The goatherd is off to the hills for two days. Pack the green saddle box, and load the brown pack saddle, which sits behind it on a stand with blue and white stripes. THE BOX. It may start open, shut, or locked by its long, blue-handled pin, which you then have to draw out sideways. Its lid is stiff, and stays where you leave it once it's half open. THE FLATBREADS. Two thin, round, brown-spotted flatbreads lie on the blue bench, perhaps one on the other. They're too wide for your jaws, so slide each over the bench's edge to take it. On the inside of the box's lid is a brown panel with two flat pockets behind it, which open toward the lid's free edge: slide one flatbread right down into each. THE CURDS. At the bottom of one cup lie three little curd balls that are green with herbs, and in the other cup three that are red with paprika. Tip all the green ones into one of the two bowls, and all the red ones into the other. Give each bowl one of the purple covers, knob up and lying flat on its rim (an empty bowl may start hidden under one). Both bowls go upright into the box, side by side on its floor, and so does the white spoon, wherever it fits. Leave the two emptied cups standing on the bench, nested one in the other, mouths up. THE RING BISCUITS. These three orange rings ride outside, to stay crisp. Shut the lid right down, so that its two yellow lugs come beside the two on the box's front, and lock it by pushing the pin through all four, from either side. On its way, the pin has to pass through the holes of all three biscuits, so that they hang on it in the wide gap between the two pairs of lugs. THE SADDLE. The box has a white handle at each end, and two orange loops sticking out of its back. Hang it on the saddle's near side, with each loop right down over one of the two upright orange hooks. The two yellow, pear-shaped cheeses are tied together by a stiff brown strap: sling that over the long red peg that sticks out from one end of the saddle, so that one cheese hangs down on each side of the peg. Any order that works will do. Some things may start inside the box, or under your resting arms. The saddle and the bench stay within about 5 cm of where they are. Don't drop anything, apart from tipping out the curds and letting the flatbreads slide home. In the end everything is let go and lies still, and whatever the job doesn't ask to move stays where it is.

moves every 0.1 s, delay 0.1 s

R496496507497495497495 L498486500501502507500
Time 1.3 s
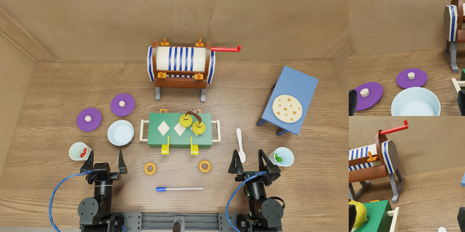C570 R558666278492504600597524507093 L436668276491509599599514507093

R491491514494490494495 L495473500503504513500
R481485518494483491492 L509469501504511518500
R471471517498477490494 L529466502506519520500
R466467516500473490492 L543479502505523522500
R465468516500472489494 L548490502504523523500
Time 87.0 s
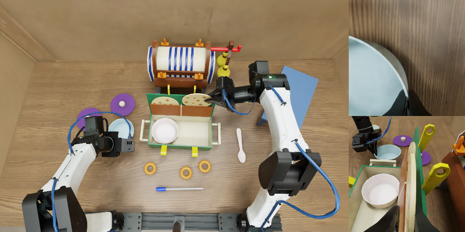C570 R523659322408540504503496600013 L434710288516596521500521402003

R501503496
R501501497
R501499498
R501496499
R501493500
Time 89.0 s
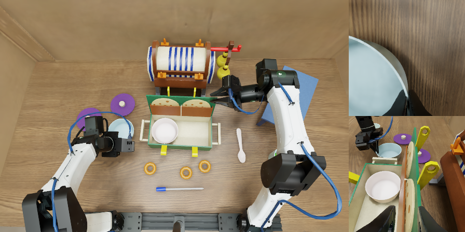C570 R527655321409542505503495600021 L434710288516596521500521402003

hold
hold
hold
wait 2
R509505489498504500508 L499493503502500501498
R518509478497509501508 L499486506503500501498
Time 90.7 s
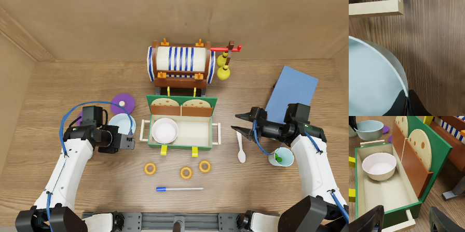C570 R550667302416539537539497592042 L438692289517597517489519402003

R521509477500513501508 L516453510505515501498
R526511473500515501500 L520449512505517501498
R527512472500515502508 L524451515506518501498
R527513472501515502508 L528458511504518500498
R526513473502514501500 L528461509503518500498
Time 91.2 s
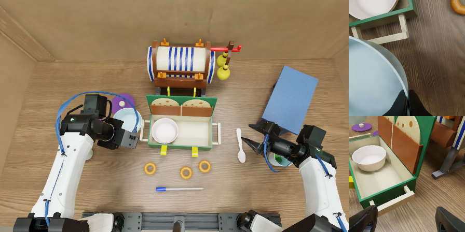C570 R561672294424538553557498582055 L446677290518598511471516406003

R525513473502513500508 L531464509503518500498
R525513473503513499507 L535468509503518500498
R524514473503513499500 L536472508503517500498
R524515472502513499508 L538478507502517500498
R524516472502513500508 L540482506502517500498
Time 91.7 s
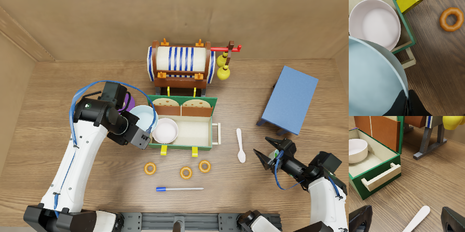C570 R575677284437536569574500567065 L460668290518598502450511414003

R524517473502512499500 L542486506501517499498
R523518473502512499508 L543488506502516499498
R522519474502511499508 L543490507502515499498
R521519474502511499500 L544491506502515499498
R511514482502507498500 L530492506503510498498
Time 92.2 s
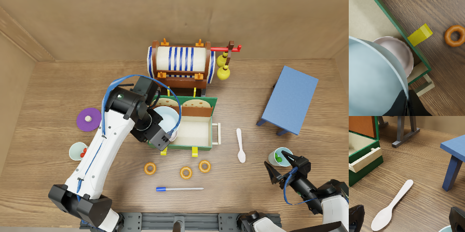C570 R588683273453535581587503549078 L477666291516599494432507427003

R513512482502507497507 L529496506503508498498
R519512480501509498507 L532499507503506497498
R526515476501512498500 L541502506503507497498
R517510484501507496500 L530501505502504497498
R516510486500506496507 L528503506502501497498
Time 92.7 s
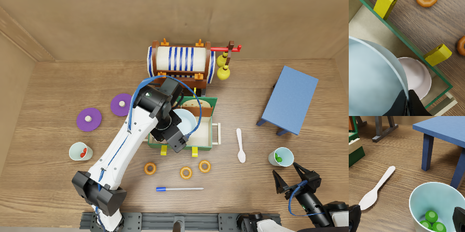C570 R598688265467533589594503533084 L490670291514599490423504436003

R517511486500507497507 L528505508503499496498
R519512485499508498500 L532507508504499496498
R515511488499506497500 L528506505503499497498
R509508496499503497500 L519506505502498497498
R503507501499502498500 L512505505502498497498
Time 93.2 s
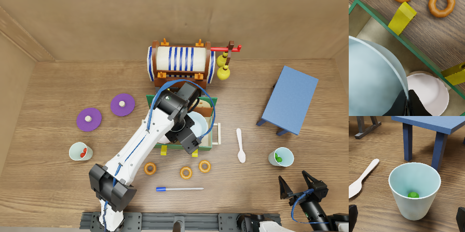C570 R606692260478532592597501522091 L500676291514599490422505437003

R499506504 L507506504
R495505504499501504500 L505508501
R492504504499501505500 L505506500500499499498
R490504505499501505500 L505504501
R490504505499501505500 L506504502
